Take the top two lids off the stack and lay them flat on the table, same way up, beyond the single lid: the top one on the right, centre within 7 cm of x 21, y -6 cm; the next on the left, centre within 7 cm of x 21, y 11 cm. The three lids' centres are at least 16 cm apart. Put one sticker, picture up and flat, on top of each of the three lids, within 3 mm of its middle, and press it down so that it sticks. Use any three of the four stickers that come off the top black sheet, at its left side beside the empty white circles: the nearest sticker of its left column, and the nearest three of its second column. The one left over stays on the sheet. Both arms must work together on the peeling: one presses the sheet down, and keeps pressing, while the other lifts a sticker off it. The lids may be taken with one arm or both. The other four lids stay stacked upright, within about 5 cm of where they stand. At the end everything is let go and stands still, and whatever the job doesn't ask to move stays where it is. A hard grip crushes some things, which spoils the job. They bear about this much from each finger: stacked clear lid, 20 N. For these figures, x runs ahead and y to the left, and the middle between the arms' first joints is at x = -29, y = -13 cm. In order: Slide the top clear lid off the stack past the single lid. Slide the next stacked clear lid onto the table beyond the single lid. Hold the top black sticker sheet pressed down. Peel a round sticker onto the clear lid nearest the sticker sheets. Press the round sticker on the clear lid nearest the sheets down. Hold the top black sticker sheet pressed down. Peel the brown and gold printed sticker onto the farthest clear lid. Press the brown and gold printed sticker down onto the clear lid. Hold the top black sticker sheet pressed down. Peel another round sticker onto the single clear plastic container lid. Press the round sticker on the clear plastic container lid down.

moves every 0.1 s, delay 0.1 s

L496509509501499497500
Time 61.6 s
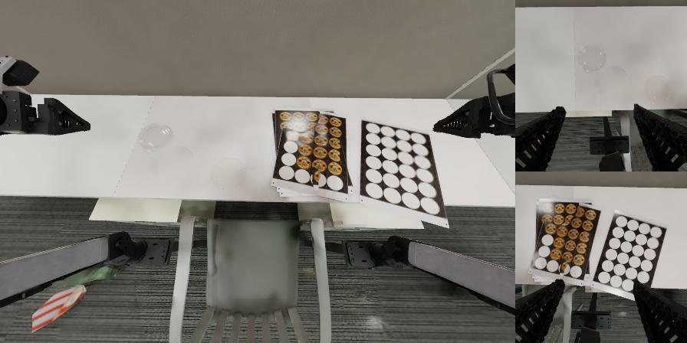C566 R613565303501588548600499500094 L392567307501589545600498501094

L493518518501498494500
L487536536502497489500
L483547550504496484500
L481555563507495481500
L480555570510495479500
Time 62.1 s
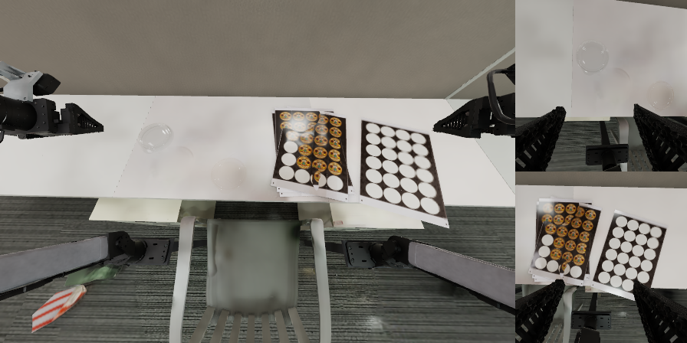C566 R613565303501588548600499500094 L387580315507590543599489507094

L480552575512494478500
L479551576513494477500
L481547573513494478500
L483544569512494478500
L488536555511495482500
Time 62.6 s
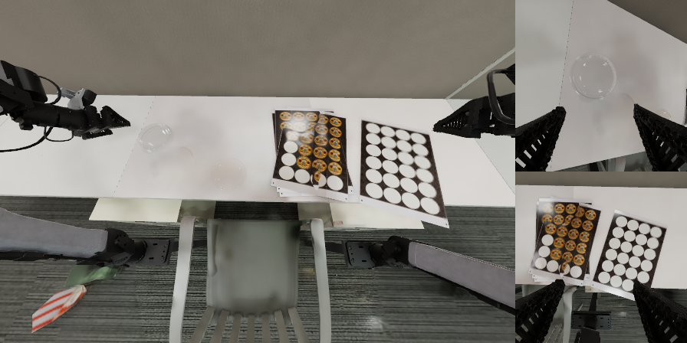C566 R613565303501588548600499500094 L377606340524585548592465515094

L490527544511496485500
L494516531511498491500
L497513522510499494500
L500509513507500495500
L502508506503500495500
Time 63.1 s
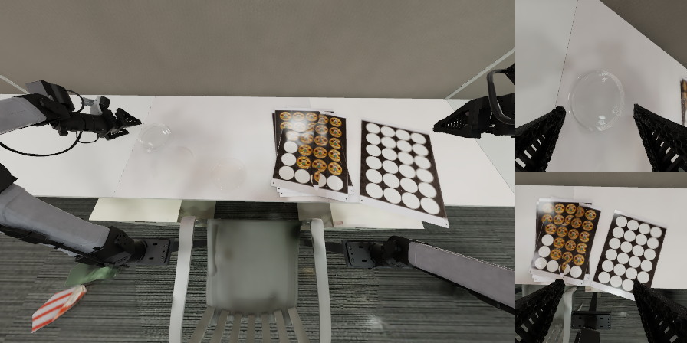C566 R613565303501588548600499500094 L373618351530578555587454517094

L502506503502500495500
L502504502501500495500
L503505501500500495500
L503506500500500495500
L503505499500500496500
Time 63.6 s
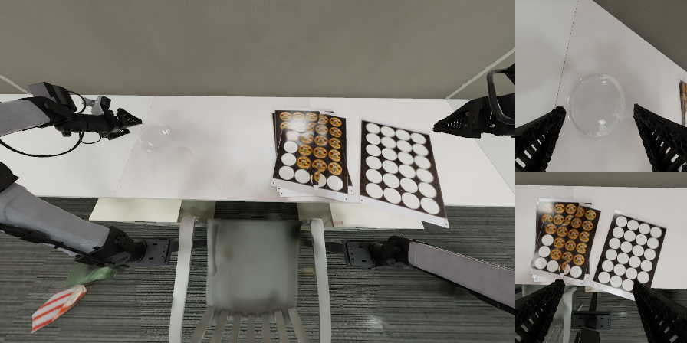C566 R613565303501588548600499500094 L373619353531576557587453516094

L502503499
hold
hold
hold
hold
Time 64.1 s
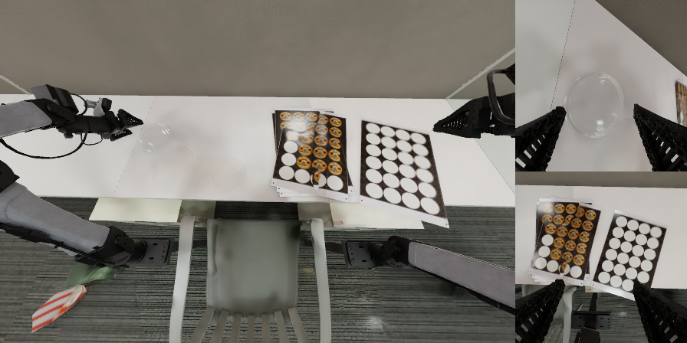C566 R613565303501588548600499500094 L374620353534575557585450515094

hold
L498507500
L496514500
L495519500
L495521500
L495518502
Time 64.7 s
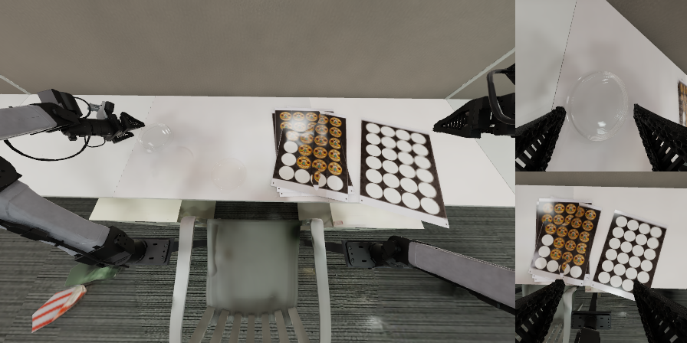C566 R613565303501588548600499500094 L373625353534575556585449517094

L495515503
L496511503
L498508502
L499506501502502502500
L500506501502502502500
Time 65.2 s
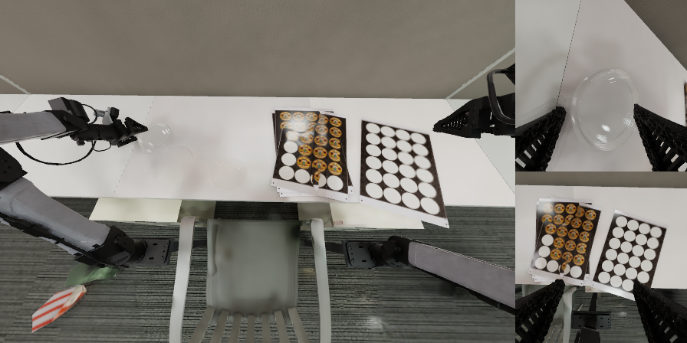C566 R613565303501588548600499500094 L372631353534575557584449518094

L500507501
L500508501
L500505501
L500502501
L500502500
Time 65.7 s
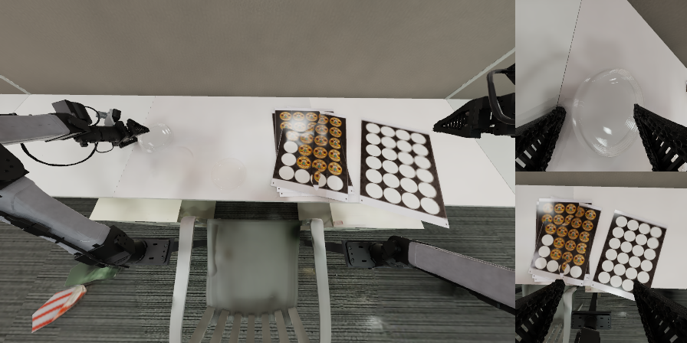C566 R613565303501588548600499500094 L372633353533575557584449517094

L500502499
L500502499
L500502499
L500502499
L500502499
L501502499
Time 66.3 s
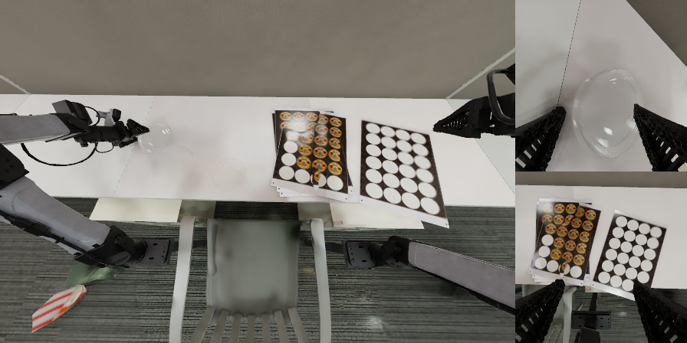C566 R613565303501588548600499500094 L372633354533575558585450516094

L500502499
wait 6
L500494499
L500488499
L500480499
L501472499
L503465501
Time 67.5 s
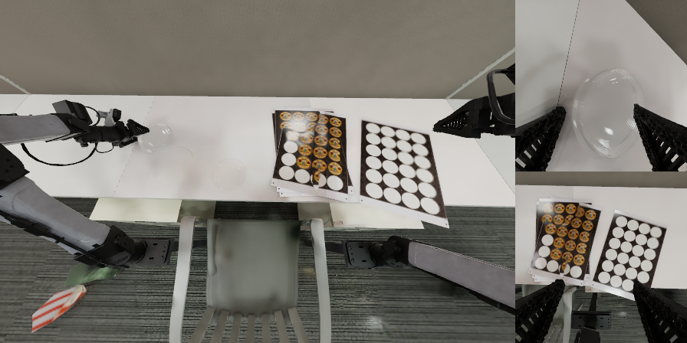C566 R613565303501588548600499500094 L372633353534575557585450515094

L505460502
L504461504
L501461506504499502500
L500462507505499502500
L499462509505499503500
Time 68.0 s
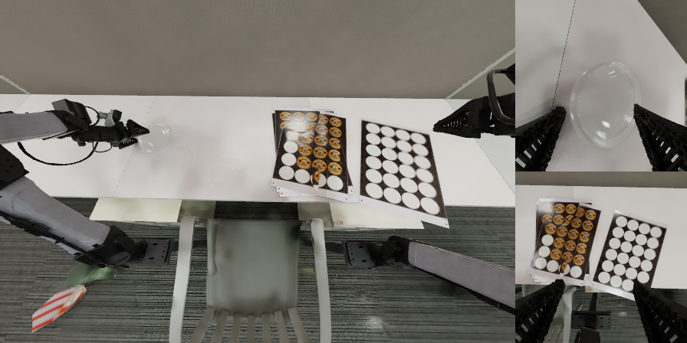C566 R613565303501588548600499500094 L373632351536577553584449518094

L499462509506499503500
L499462509506499503500
L499467508506499503500
L500477506504499502500
L501491502
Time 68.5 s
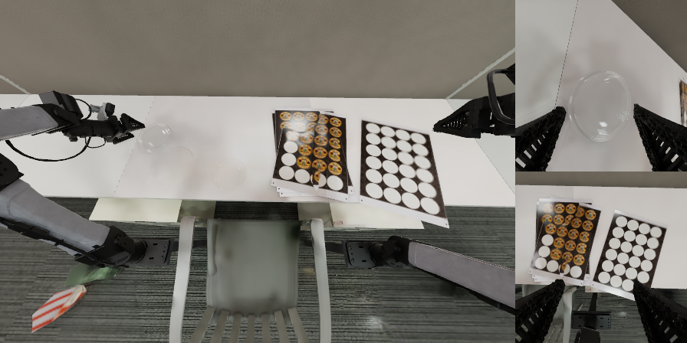C566 R613565303501588548600499500094 L372624353534575557585450516094

L501501499
L500505498
L499504499
L499504500
L499504500
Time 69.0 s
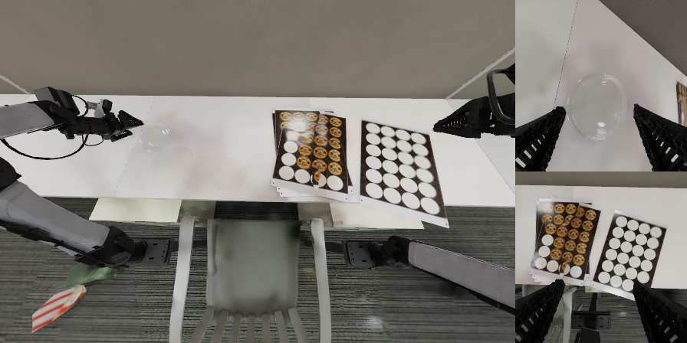C566 R613565303501588548600498500094 L373622354534575557585449516094

L499503500
L499503500
L499503500
L500503500
L500503500
L500503500
L500503500
L500503500
L500502500
L500502500
L500502500
L502508500
L505513501
L505516501
L506519500
L503518500
L501518500
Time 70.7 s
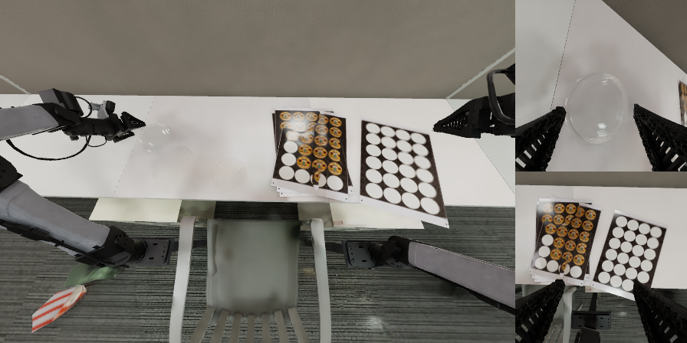C566 R613565303501588548600498500094 L374624354533575558585450515094

L500516500
L501515500
L501514499
L501514498
L501514498
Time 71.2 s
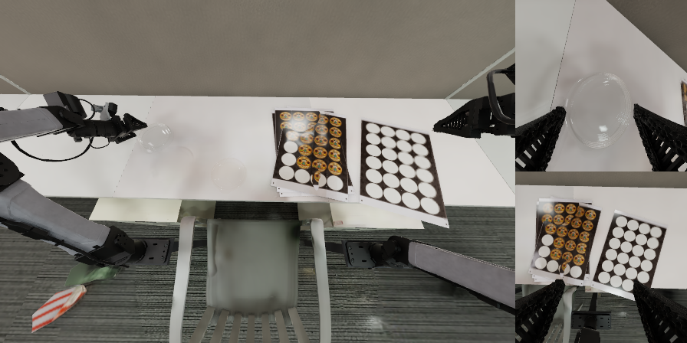C566 R613565303501588548600498500094 L374626354533574558585450515094

L501514498
L501513499
L501512498
L501511498
L501511498
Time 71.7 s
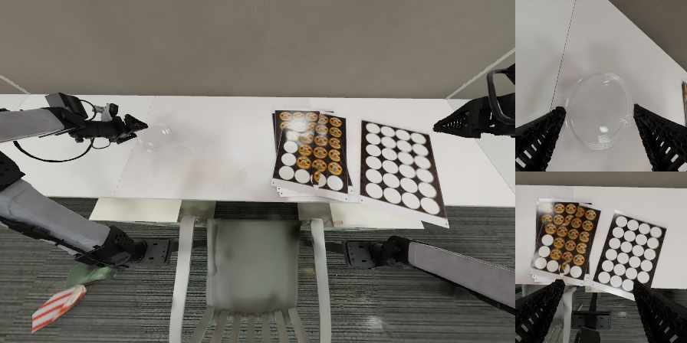C566 R613565303501588548600498500094 L374627354533574558585450515094

L502511498
L501509498
L501506499
hold
hold
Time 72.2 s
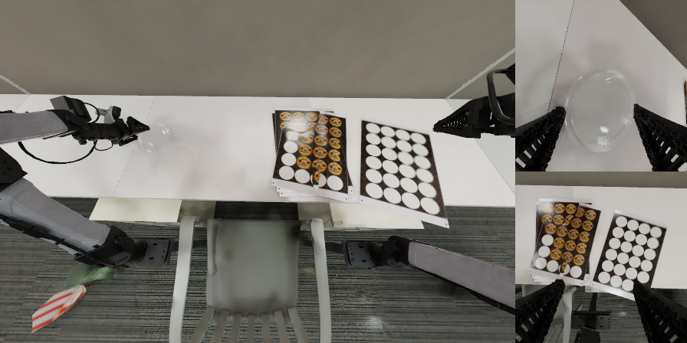C566 R613565303501588548600498500094 L374630354533575557585450516094

hold
hold
hold
L500500499500500500495
L500500499500500500495
L500499500500500500494
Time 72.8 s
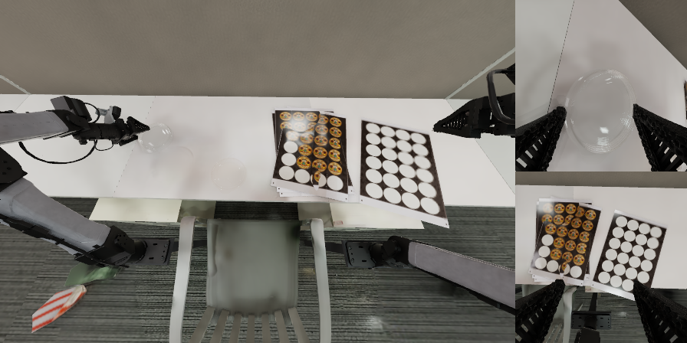C566 R613565303501588548600498500094 L374630354533575557585450516092

L500499500500500500494
L500498500500501500494
L500498500500501500494
L500498501500501500494
L500498501500500500494
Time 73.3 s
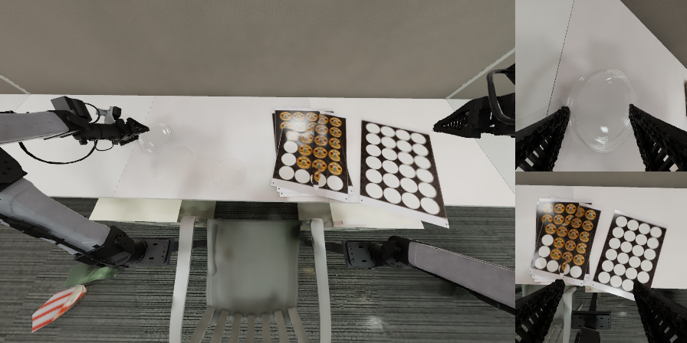C566 R613565303501588548600498500094 L374630354533575557585450516080

L500498500500500500494
L500498500500500500494
L500498500500500500494
L500498500500500500494
L500498500500500500494
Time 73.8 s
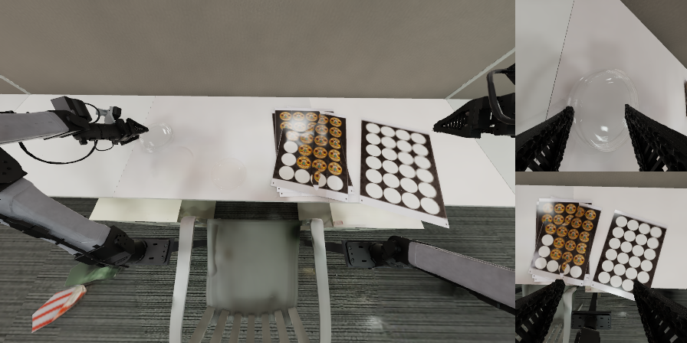C566 R613565303501588548600498500094 L374630354533575557585450516070

L500499500500500500494
L500498501500500500494
L500498501500500500494
L500498501501500500494
L499498501501500500494
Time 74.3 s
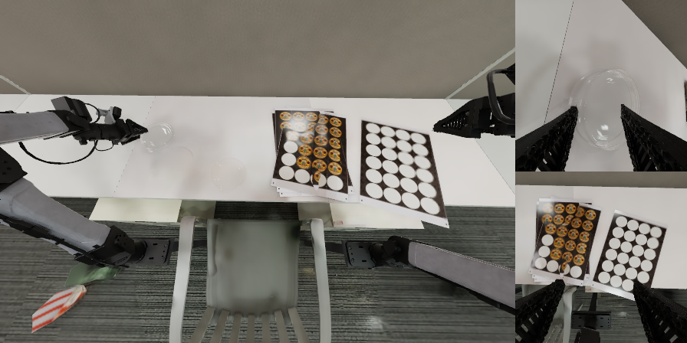C566 R613565303501588548600498500094 L374630353534575557585450517059

L499498501501500500494
L499498501501500500494
L499499501501500500494
L500498501501500500494
L499498501501500500494
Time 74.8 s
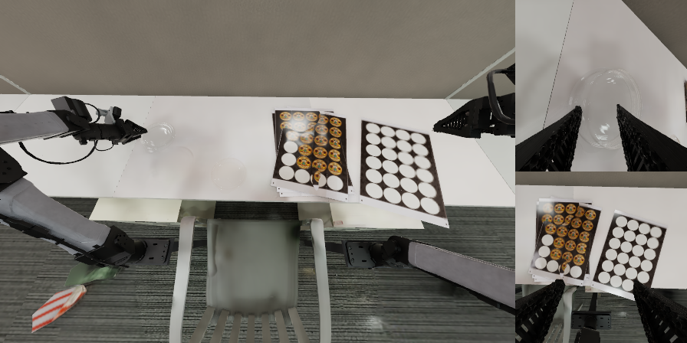C566 R613565303501588548600498500094 L374630353534575557585450517048

L500499501501500500494
L500499501501500500494
L499499501501500500494
L499499501501500500494
L500499501501500500494
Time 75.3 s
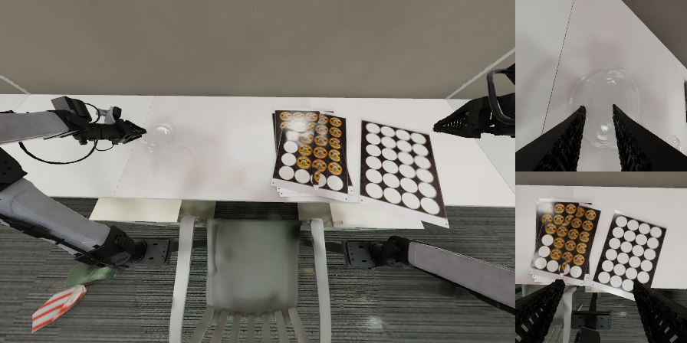C566 R613565303501588548600498500094 L374630353534575557585450517038

L500499501501500500494
L500499501501500500494
L500499501500500500494
L500499500500500500494
L500499500500500500494
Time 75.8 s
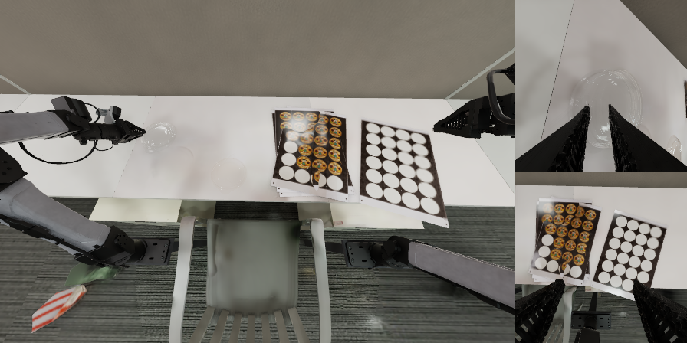C566 R613565303501588548600498500094 L374630354533575557585450516027

hold
hold
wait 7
L503498500501501498500
L506496501502502496500
L509494501503503494500
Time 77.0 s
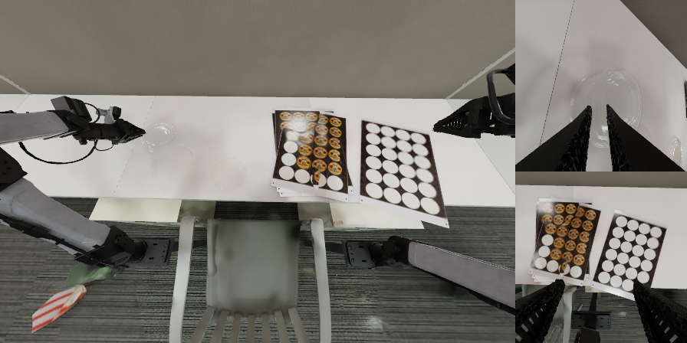C566 R613565303501588548600498500094 L374630354534575557585450516023

L510493501503504493500
L509494501503503495500
L506496501502503496500
L504497501501502497500
L503498500
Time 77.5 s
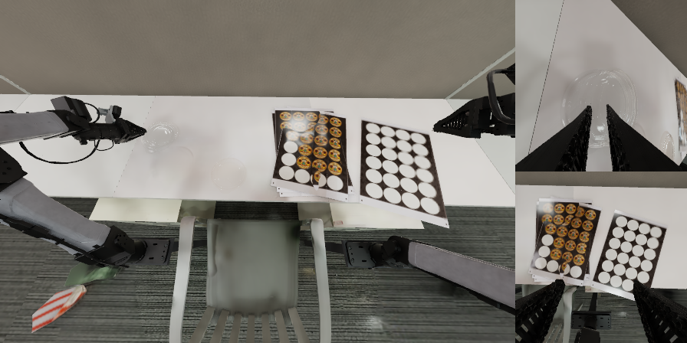C566 R613565303501588548600498500094 L376628354539572558583445513023

L503499500
L503500499
L502501499
L502501499
L501502499
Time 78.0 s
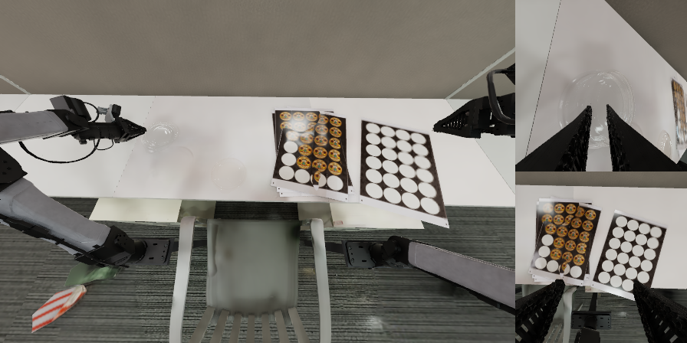C566 R613565303501588548600498500094 L377627354540571558582444511023

L501502498
L500503498
L501503499
L501502499
L500502499
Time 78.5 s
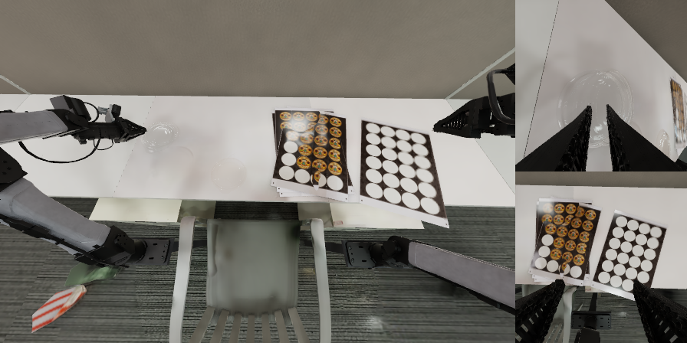C566 R613565303501588548600498500094 L377627354541571558582444511023

L499502499
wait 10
L490502499500497503500
L479504497499494505500
L480504497499494505500
L482503498499495504500
L509503502499501503500
L534504506498507503500
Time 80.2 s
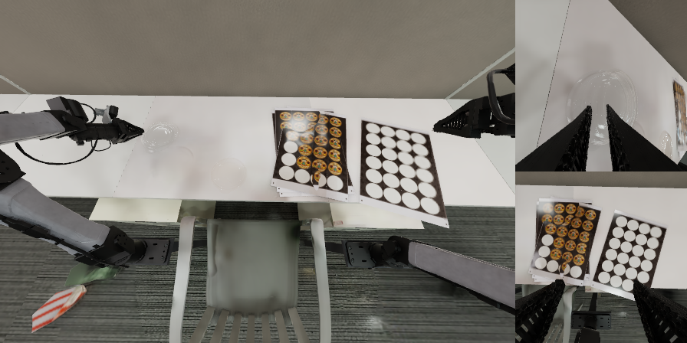C566 R613565303501588548600498500094 L374628353539571559582444513023

L549505508498511504500
L558506509498513505500
L547506506498510506500
L534506504498507507500
L527507504499505508500
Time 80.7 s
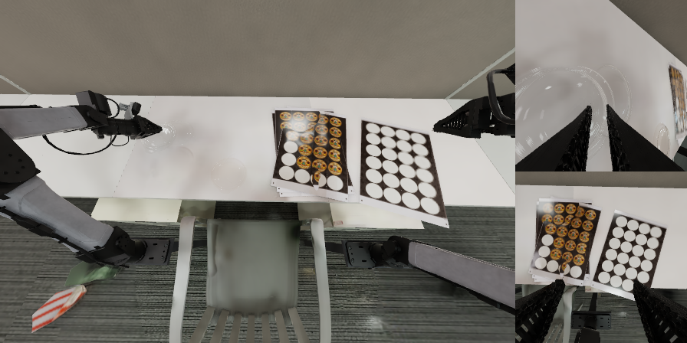C566 R613565303501588548600498500094 L395628357547572551584446500023

L526506505500505509500
L529506506501505510500
L530505507502505510500
L528504506503505509500
L526503506503505508500
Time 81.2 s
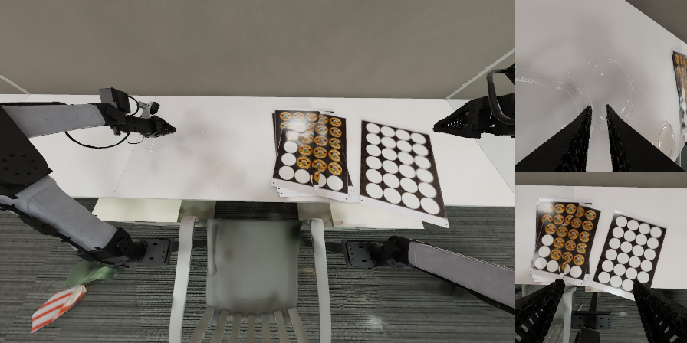C566 R613565303501588548600498500094 L409630357547576545587451491023

L519497508504502508500
L514491510505499509500
L510491514510495516522
L508490518515491523522
L507489521519489528531
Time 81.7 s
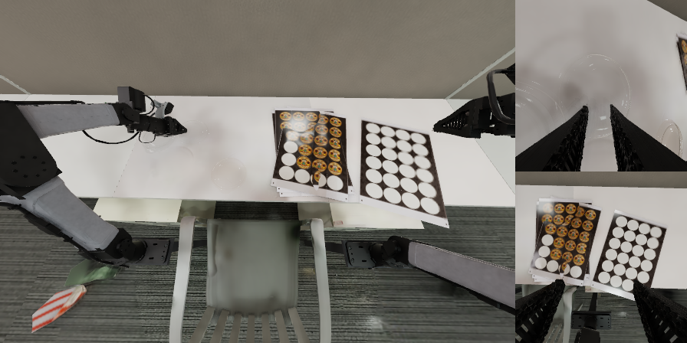C566 R613565303501588548600498500094 L418631357545579542589457484032

L505486520522487530520
L495478521520487522510
L487478517516488514500
L483476515512489507500
L482476513510490504500
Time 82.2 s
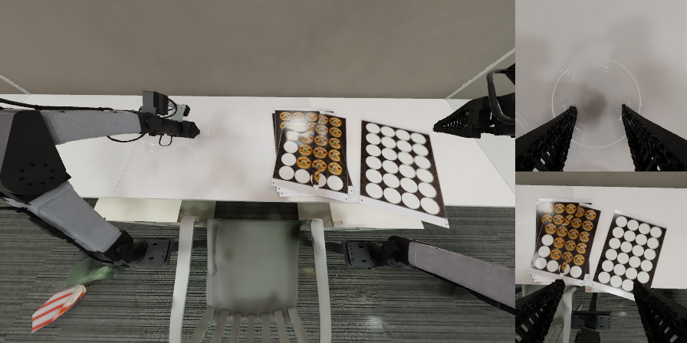C566 R613565303501588548600498500094 L427635360523582553597485481063

L485477510509491502500
L487477509509492502500
L489479508508493501500
L493484506506496501500
L497493503503498500500
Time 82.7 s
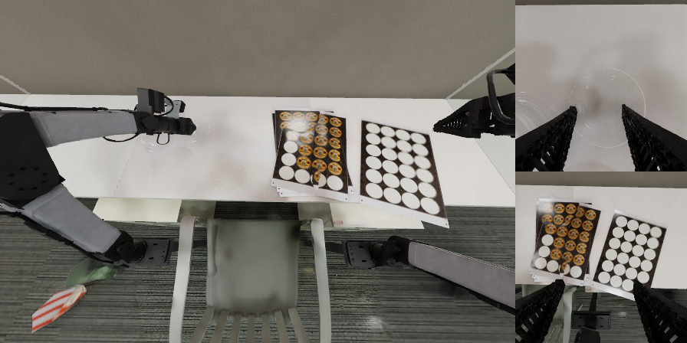C566 R613565303501588548600498500094 L423630362516578561599490487063

hold
L500504498
L501503498
L501502499
L501502499
L501502499
L501502499
L501502499
L501502499
L500502499
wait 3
L501502499
L501502499
hold
L495507503
L490512507499502500500
L489517509499503500500
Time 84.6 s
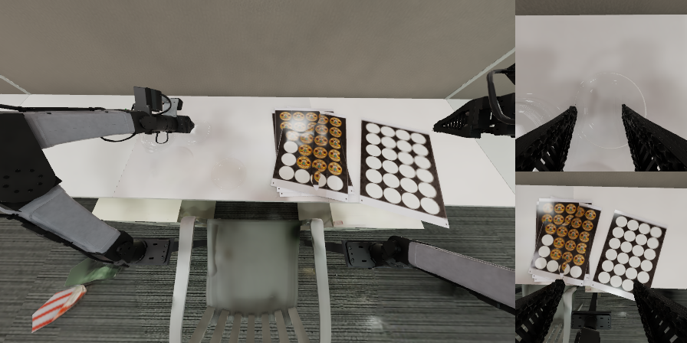C566 R613565303501588548600498500094 L422628363515576563599490489063

L491523510499505500500
L499523510500505500500
L505518510502505499500
L507513511503505499500
L507512509503504499500
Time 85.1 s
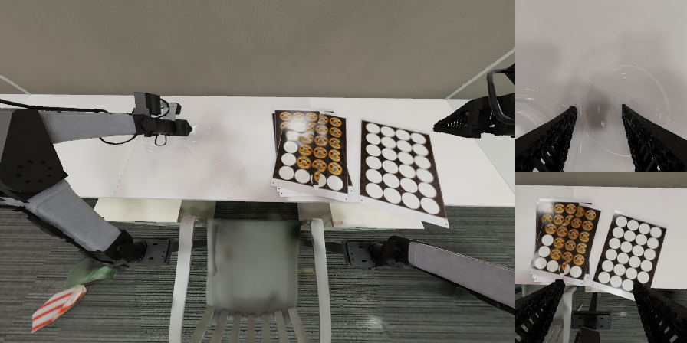C566 R613565303501588548600498500094 L417635364514578560599491489063

L507515507502504499500
L506517505502504499500
L506516503501504499500
L506515501500503499500
L505514500499503499500
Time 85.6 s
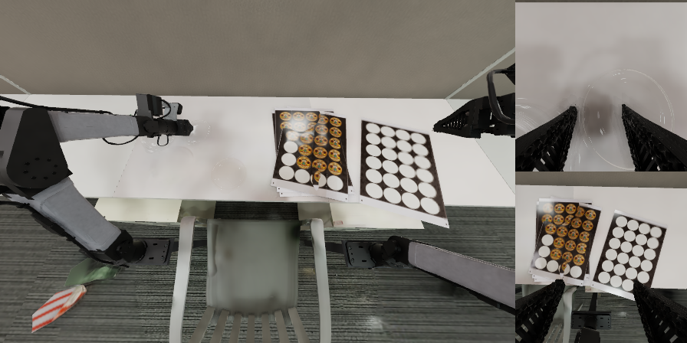C566 R613565303501588548600498500094 L417636366515576563599491488063

L505513500499503499500
L505514499499503499500
L505514500499503499500
L504512499499503500500
L503509498
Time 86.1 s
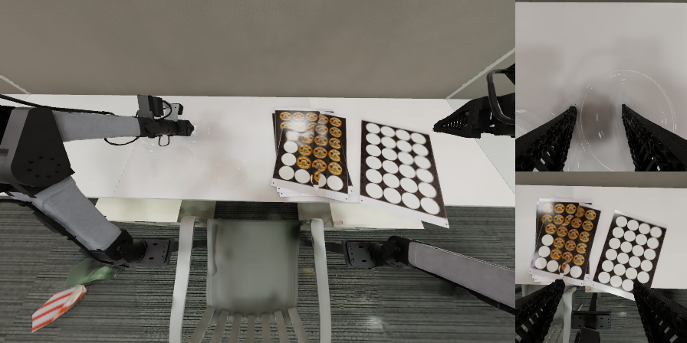C566 R613565303501588548600498500094 L418637367516575564599490487063

L502509496497501501500
L501509495497501501500
L500509494496500501500
L499509494496500501500
L499508494496500501500
L506508493496500501500
L514508492497500501500
L527508489496499501500
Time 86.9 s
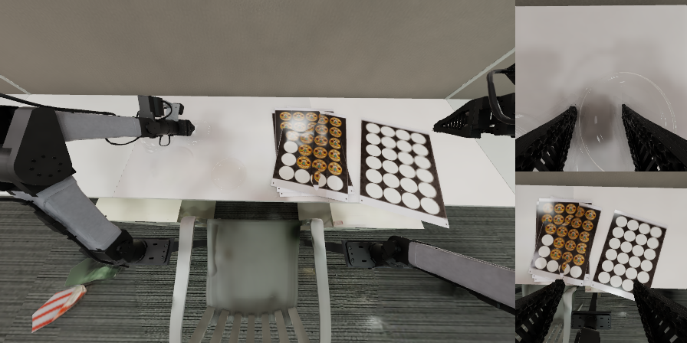C566 R613565303501588548600498500094 L419637367517575564598490485063

L540508487496499500500
L551509484496499500500
L555509481495498499500
L554509480495496499500
L553509480495495499500
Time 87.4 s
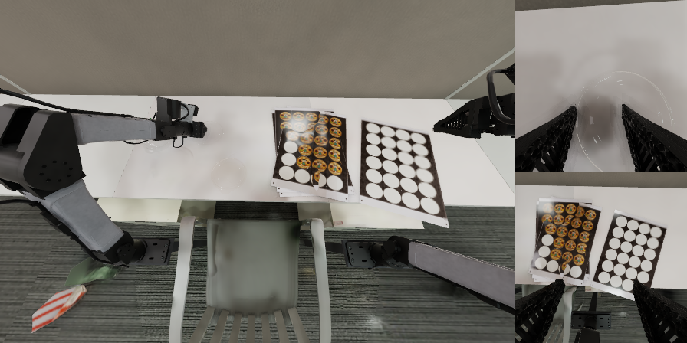C566 R613565303501588548600498500094 L436637365519574565598492481063

L553509481494494499500
L553508483494494499500
L553508483494494499500
L552508482494494499500
L551508481494494499500
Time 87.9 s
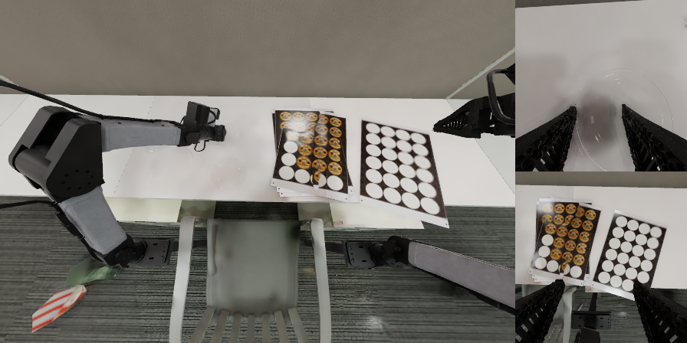C566 R613565303501588548600498500094 L459637361519573566598492480063

L551508481494494500500
L548507482494494500500
L546506482494495500500
L537505484494495500500
L529503486494495501500
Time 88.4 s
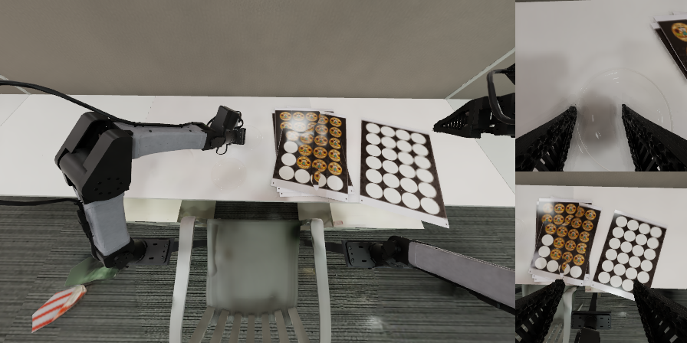C566 R613565303501588548600498500094 L479637358519573566598491481063

L515503488494495501500
L506501490495496501500
L501495492495496500500
L500487493496496500500
L501477494497497500500
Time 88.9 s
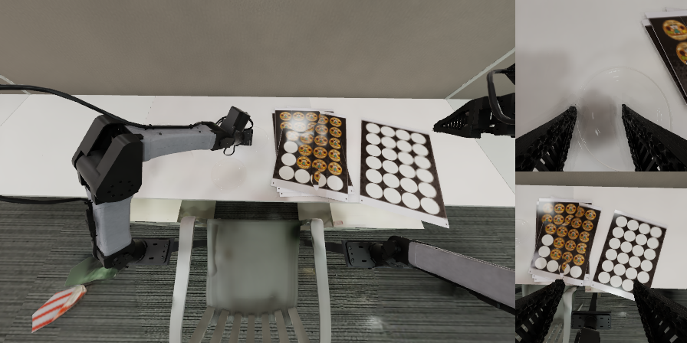C566 R613565303501588548600498500094 L486637355517575564598492483063

L501467495498497500500
L502468496
L503469497500498498500
L504469500502498496500
L504469501503498496500
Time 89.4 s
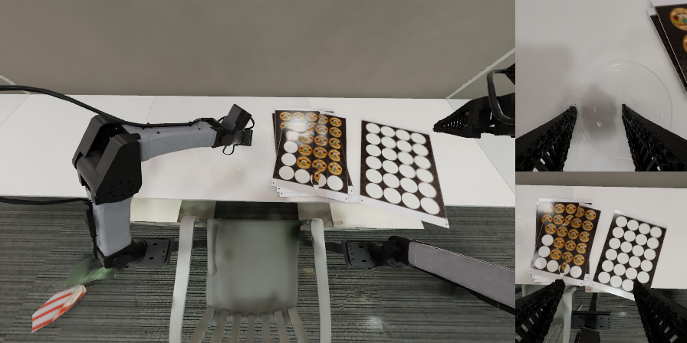C566 R613565303501588548600498500094 L485637354514579560599494484063

L504469501503498496500
L504469501503498496500
L505470501503498496500
L506471504504498495500
L507472507505498494500
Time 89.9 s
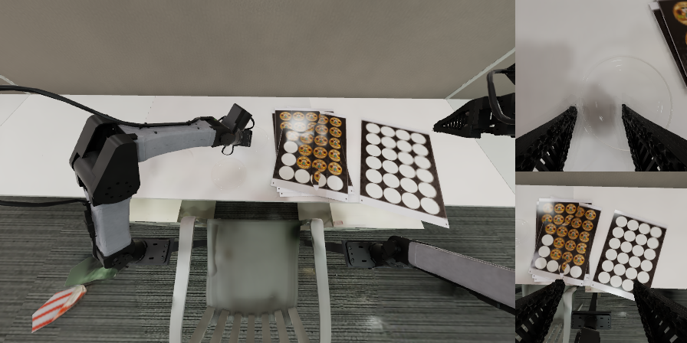C566 R613565303501588548600498500094 L485636352513581558599495485063

L506478509505499495500
L503488507504499497500
L502498504
L500502503
L500502503
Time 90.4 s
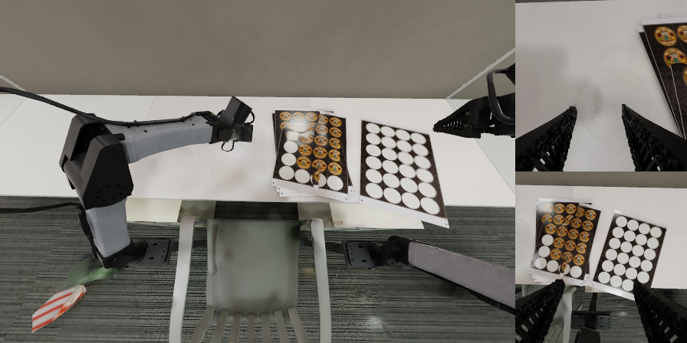C566 R613565303501588548600498500094 L486629353516578561599492485063

L500502503
L500503502
L499504501
L498505500
L498505500
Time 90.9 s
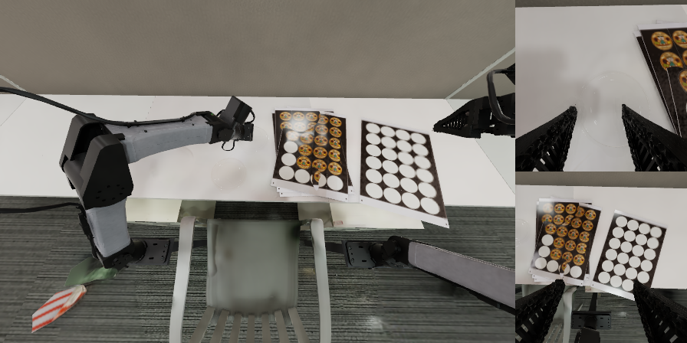C566 R613565303501588548600498500094 L487628354517576562598490485063

L497506499
L497506499
L497506499
L497506499
L497506499
L497505499
L498505499
L499504499
L499503499
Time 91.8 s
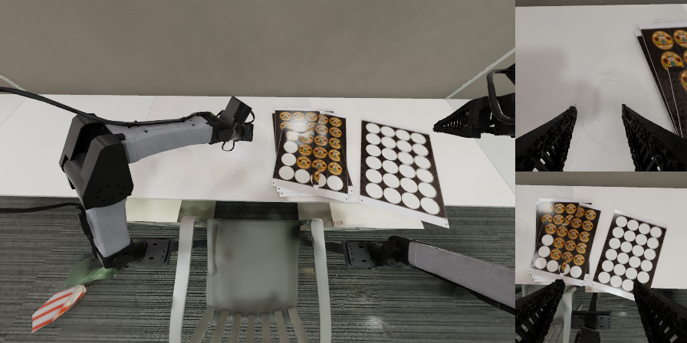C566 R613565303501588548600498500094 L487629354516577562599491486063

L499503500
L499503500
L500502500
L491486499
L483470499
L466452498
L450434498
L432437498500500495495
L424453496498500492495
L419482492495500490492
